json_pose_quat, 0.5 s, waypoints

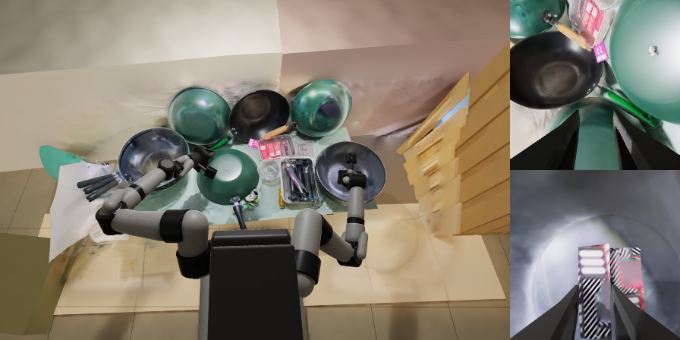R 433 -456 80, 52 -6 -85, -10 -100 1, 29. L 481 159 220, 55 -61 -58, -39 43 -82, 32. Camera -157 -1 1313, 46 -2 -89, -2 -100 1
{"right": {"position": [0.433, -0.456, 0.080], "rotation": [0.016, 0.962, -0.046, 0.269], "gripper": 0.029}, "left": {"position": [0.481, 0.159, 0.220], "rotation": [0.163, -0.322, 0.828, -0.429], "gripper": 0.032}}

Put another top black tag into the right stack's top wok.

{"right": {"position": [0.430, -0.454, 0.075], "rotation": [0.015, 0.964, -0.043, 0.263], "gripper": 0.024}, "left": {"rotation": [0.163, -0.322, 0.828, -0.428]}}
